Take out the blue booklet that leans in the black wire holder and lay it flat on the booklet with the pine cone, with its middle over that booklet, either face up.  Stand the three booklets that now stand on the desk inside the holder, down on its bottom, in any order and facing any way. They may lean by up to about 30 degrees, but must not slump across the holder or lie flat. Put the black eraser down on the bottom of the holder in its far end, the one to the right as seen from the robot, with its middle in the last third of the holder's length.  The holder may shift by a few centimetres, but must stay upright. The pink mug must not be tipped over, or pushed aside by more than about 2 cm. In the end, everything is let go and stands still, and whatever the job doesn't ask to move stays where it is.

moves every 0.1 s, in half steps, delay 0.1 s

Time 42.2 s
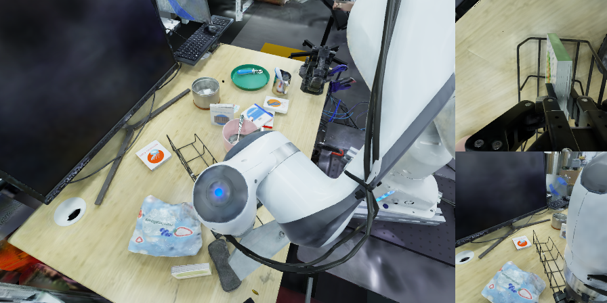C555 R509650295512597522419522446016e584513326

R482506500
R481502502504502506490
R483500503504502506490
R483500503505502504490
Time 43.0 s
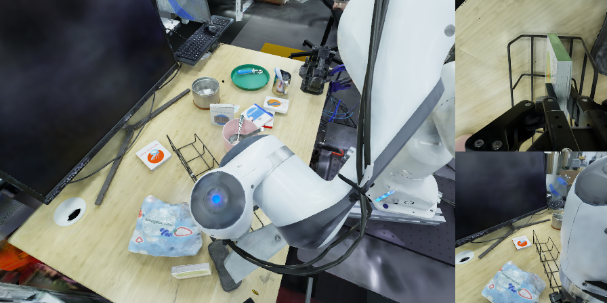C555 R506651294510597523418521447016e582514326

hold
R504498502
R504498502
R504498502
R504498502
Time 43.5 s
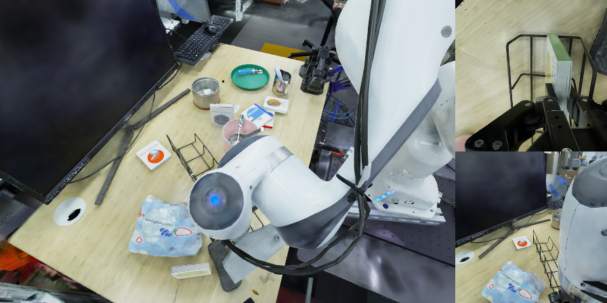C555 R506652294510597523418521447016e581514326

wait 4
R499504502
R497508501
R496512503
R495518502
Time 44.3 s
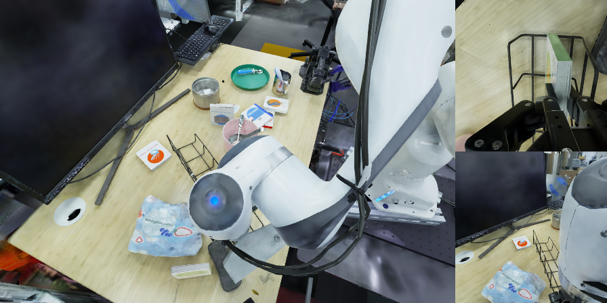C555 R506652295510597523418522447016e581514326

R496516500
R495514497
R495512497
R495512497
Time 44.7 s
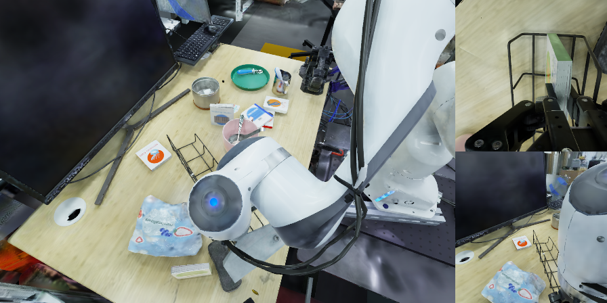C555 R506653295511597524418522447016e580515326

R498510499499500502514
R500508500499500502509
R495480496487502494509
R493452492473506487500
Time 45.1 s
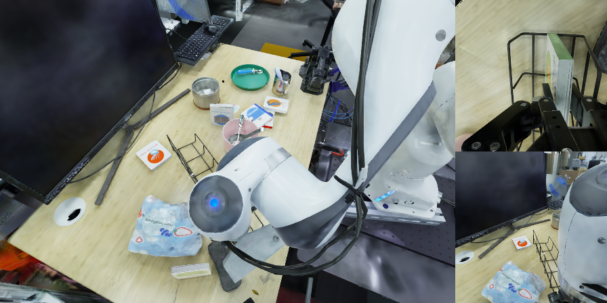C555 R506653295510596524418522447023e581515326

R488426488463508480500
R485406490458508477500
R481416489465492481506
R481432484469476485506
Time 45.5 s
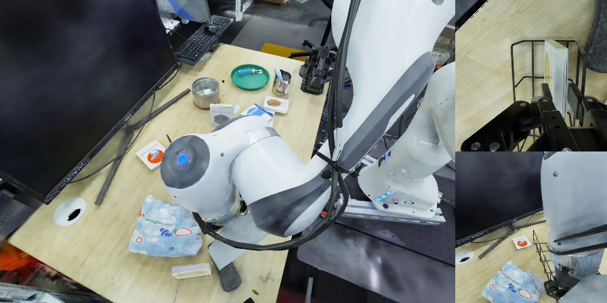C555 R503642294521597507418522448025e582514328

R481454475474462490512
R479466470474454490507
R475478465474450490511
R471488464474450490505
